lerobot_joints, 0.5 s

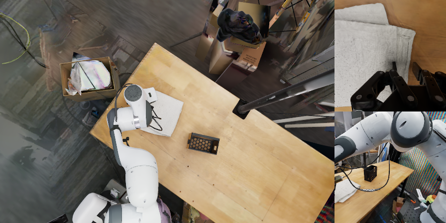R joints 18 50 22 -80 -21 125 34, 600 417 16, 0 0 -100, -19 98 0, 39. Camera 526 204 1304, 10 7 -99, 60 -80 0
{"j1.pos": 18.1, "j2.pos": 49.6, "j3.pos": 22.3, "j4.pos": -79.8, "j5.pos": -20.7, "j6.pos": 125.3, "j7.pos": 33.7, "grip.pos": 45}

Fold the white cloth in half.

{"j1.pos": 18.4, "j2.pos": 49.5, "j3.pos": 22.1, "j4.pos": -79.8, "j5.pos": -20.7, "j6.pos": 125.1, "j7.pos": 33.7, "grip.pos": 0}
